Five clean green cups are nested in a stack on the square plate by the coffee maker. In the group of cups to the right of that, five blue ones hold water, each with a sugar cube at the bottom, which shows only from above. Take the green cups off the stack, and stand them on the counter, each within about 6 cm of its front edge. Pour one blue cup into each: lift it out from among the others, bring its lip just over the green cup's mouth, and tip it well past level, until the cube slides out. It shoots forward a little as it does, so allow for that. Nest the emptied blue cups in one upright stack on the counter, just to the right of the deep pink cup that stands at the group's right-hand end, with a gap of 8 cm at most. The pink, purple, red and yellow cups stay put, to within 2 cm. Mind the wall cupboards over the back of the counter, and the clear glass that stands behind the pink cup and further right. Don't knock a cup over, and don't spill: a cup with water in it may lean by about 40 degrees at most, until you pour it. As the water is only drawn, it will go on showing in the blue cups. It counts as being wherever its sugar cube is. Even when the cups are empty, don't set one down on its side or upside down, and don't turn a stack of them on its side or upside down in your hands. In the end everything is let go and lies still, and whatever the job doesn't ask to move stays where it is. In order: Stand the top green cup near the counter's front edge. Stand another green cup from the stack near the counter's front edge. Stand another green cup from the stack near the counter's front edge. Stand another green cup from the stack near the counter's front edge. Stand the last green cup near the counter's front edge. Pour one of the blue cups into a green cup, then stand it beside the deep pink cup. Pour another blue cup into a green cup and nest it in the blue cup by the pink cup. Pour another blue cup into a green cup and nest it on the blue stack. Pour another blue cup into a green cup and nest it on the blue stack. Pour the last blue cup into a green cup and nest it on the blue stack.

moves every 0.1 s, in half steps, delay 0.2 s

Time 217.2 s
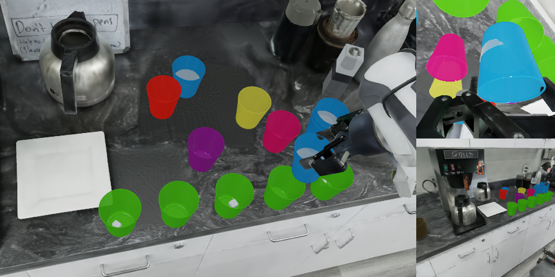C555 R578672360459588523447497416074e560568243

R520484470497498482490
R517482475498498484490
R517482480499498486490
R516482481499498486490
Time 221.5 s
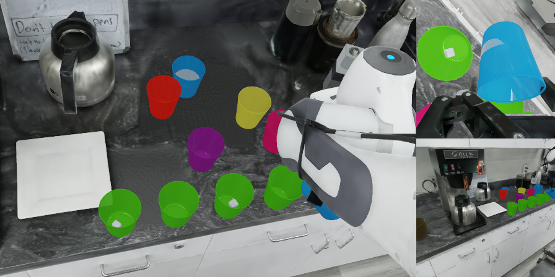C555 R585684347513599494452501412074e557568244

R498492504471504454490
R496492505470506453490
R496492505472506451490
R495492506472506451490
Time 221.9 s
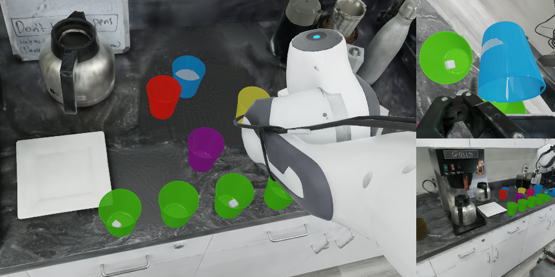C555 R584683347535592482453501412074e555571251

R493492508470504450490
R493490508470504450490
R492490509470504450490
R490488510470506450490
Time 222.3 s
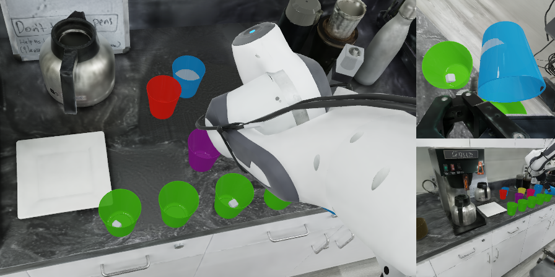C555 R583682348555578471453500412074e553576261

R490488510470506450490
R490488510471506447490
R490490510471504447490
R490490510471504447490
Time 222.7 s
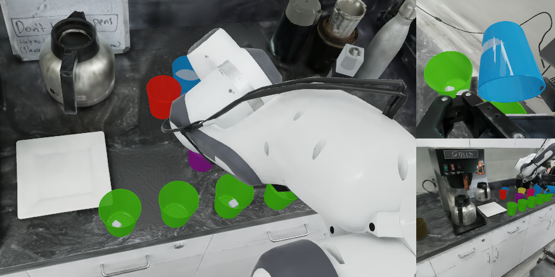C555 R581681349571558461453500412074e548584272

R488480511471504447490
R487468509472504446490
R489468508480506460490
R492474506488506474490
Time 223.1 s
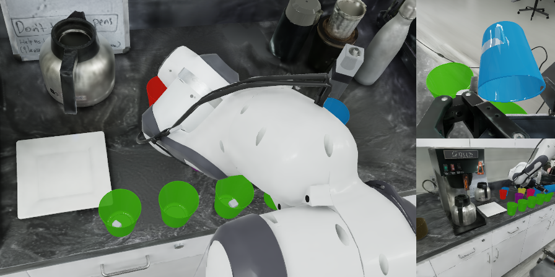C555 R580681350583534455453499412074e542595283

R497478502494506485490
R502476499496504491490
R501476494495504494490
R500478493495504494490
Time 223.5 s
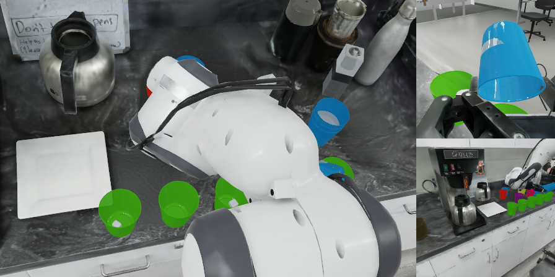C555 R578680352586522453452500412074e538602287

R498484494494502495490
R498492497
hold
hold
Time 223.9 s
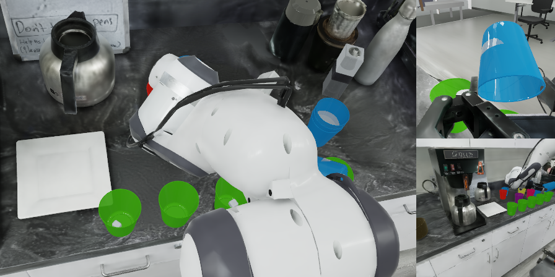C555 R579677351585519451450501413074e538603287

hold
hold
hold
hold
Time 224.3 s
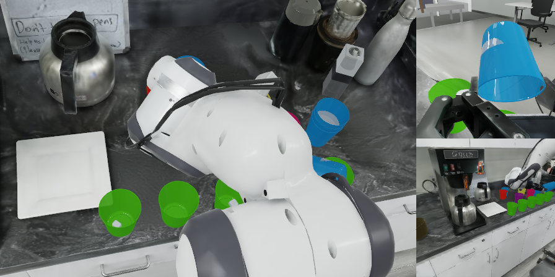C555 R578677351586518451451499413074e537603288

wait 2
R500494500511500514490
R499490498519500529490
R499486498525500544490
R498482491529500553490
R498478484531500556490
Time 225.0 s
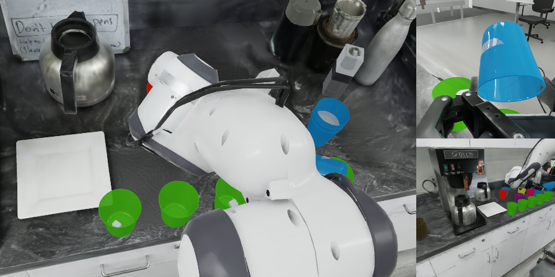C555 R578677353585523452451500413074e538601286

R496480478531500556490
R494482475531500556490
R492486476530498555490
R497480485532500553490
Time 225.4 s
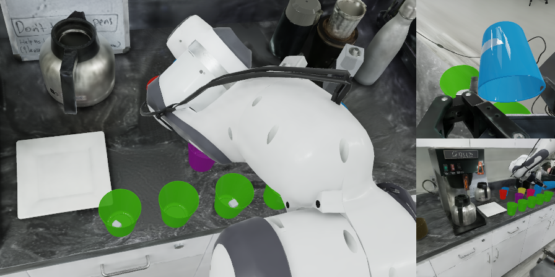C555 R579673355576549456450500413074e544590279

R502474496532500553490
R504474505530512547490
R504478509529524543490
R502488513528534539490
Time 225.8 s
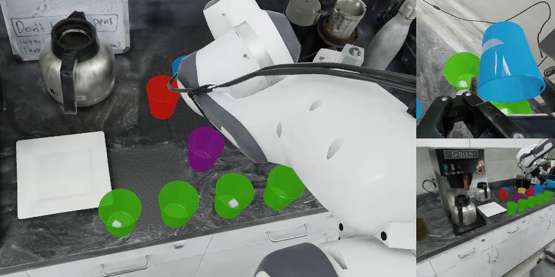C555 R580669356561571464450499414074e550581269

R501494524529540536490
R502496533531542532490
R502494540533546531490
R503496545533548528490
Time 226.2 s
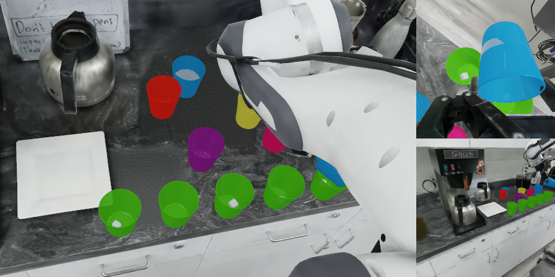C555 R583666357542584465438498422074e554579266

R503496548535550527490
R504498549536550526490
R504498552537550523490
R505496551538550522490
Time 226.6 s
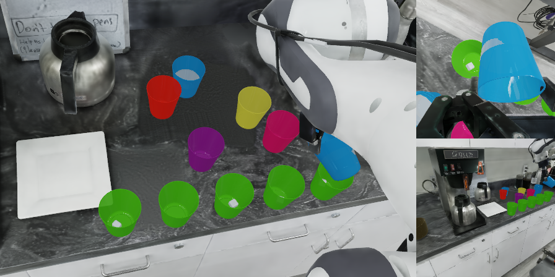C555 R585665362524593471424499435074e558578265

R505494551538552522490
R506490548539552519490
R508486544540552518490
R508484541541552515490
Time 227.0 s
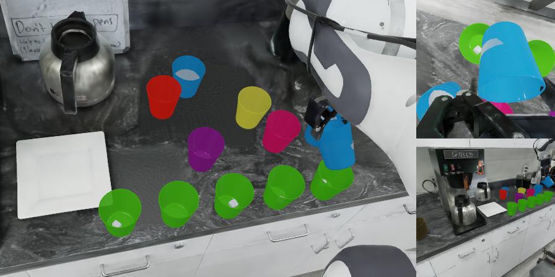C555 R587665369509598482412500453074e561578265

R506484535542552514490
R507484530541552512490
R507484527540552510490
R509484523542552509490
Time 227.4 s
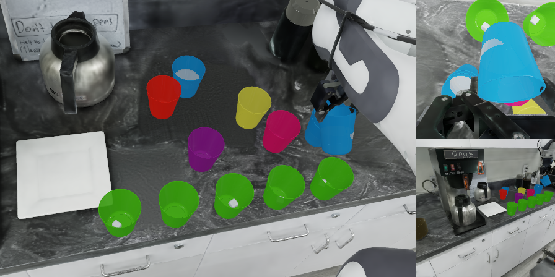C555 R591664378502600499404501472074e563577263

R511484524540554508490
R512484523542554506490
R514482522541554505490
R514482522542552504490
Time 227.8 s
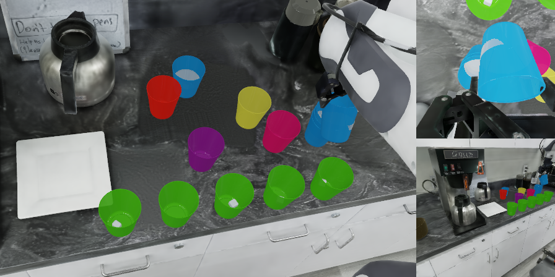C555 R594663385502598517400503493074e562575259

R514482519543552501490
R514482519542552499490
R516482518541552495490
R519484519540550493490
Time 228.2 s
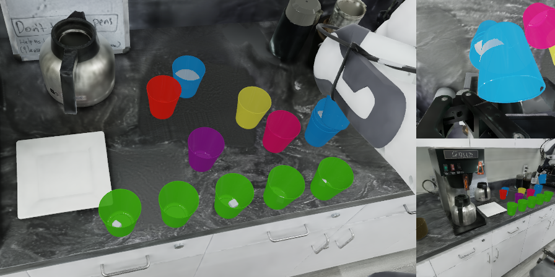C555 R597661391508593535401503515074e562574257

R520486520540550493490
R521494522535544494490
R522502526532538496490
R514524522524526499490
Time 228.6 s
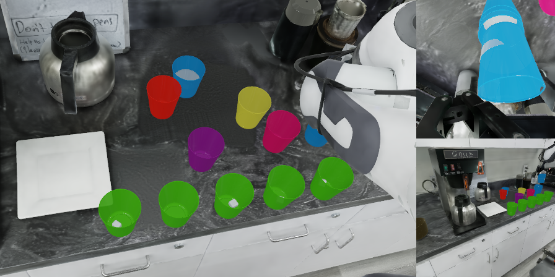C555 R601660396523585547407505537074e560574257

R507542517518518504490
R502556509514510505490
R498564504509508506490
R496566501509506506490
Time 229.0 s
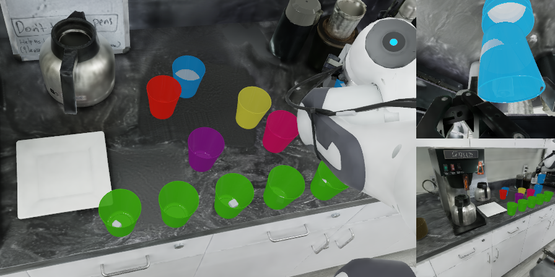C555 R604664399531580551412504547074e559576260

R494564499509506506490
R493556498509506506490
R493536498509506506490
R495528496509506506490
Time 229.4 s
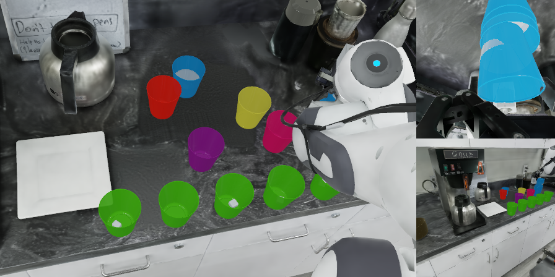C555 R604674400532580551412505548074e559579265

R498522494508506507490
R498520494508506507490
R500520493508506507490
R500518493509506506490
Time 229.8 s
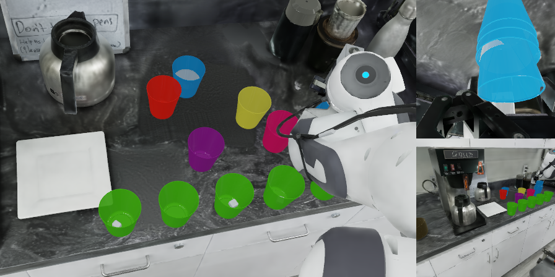C555 R603680400532580551412504548074e559581268

R500518493509506506490
R500518493509506506490
R500518493508506507490
R500512493508506507490
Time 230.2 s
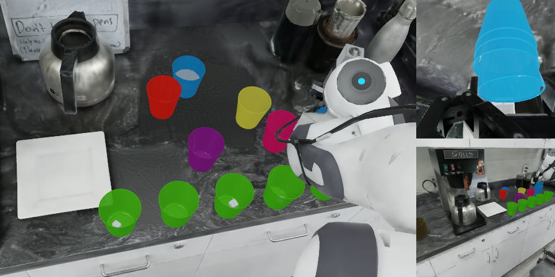C555 R603683400532580551412504548074e558582270

R501506494508506507490
R502500493508506507490
R502498493508506507490
R502498493508506507490
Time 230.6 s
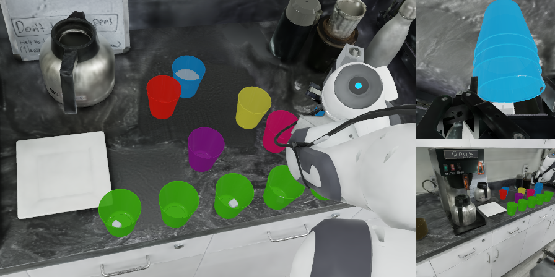C555 R603685400532580552412504548074e558582271

R502498493508506507490
R501498494506504505490
R501498494505504504490
R499496496
R499496496
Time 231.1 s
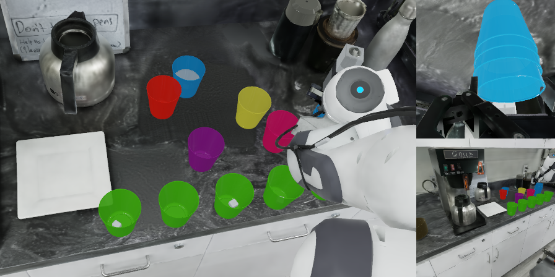C555 R603685400531579553413501550074e558582271

R498496497
R498496497
R498496497
R498496497499498498515
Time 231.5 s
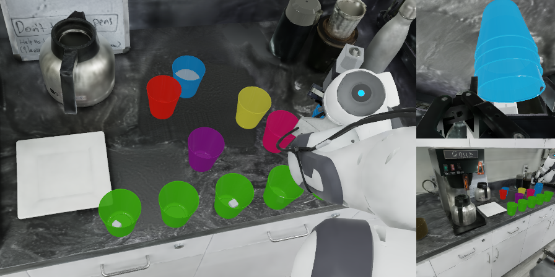C555 R604685400531579554414500551074e558582271

R498496497499498498515
R498496497500500500515
R498496497498500501509
R489474498
